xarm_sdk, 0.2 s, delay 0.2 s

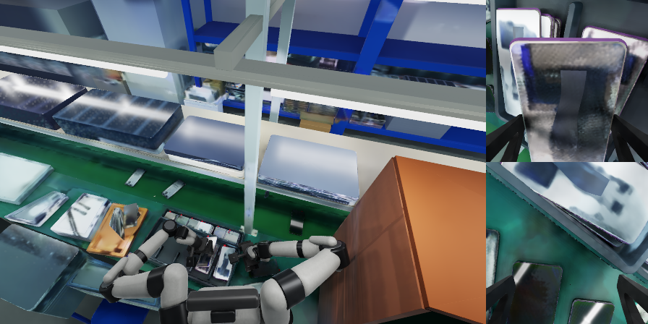R 260 -66 113, 3 30 -95, 95 28 12, 88. L 295 131 128, -16 -38 -91, 14 90 -40, 75. Camera -104 -43 1264, 67 -3 -74, -4 -100 0
right.set_servo_cartesian([260.2, -66.1, 113.3, 172.8, -16.4, 108.3])
right.set_gripper_position(835)
left.set_servo_cartesian([295.0, 131.4, 127.7, -156.2, -5.4, 168.7])
left.set_gripper_position(709)

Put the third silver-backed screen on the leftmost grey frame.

right.set_servo_cartesian([279.0, -31.5, 142.8, 166.2, -25.7, 117.9])
right.set_gripper_position(850)
left.set_servo_cartesian([299.2, 131.0, 143.1, -141.2, -12.0, 174.9])
left.set_gripper_position(594)
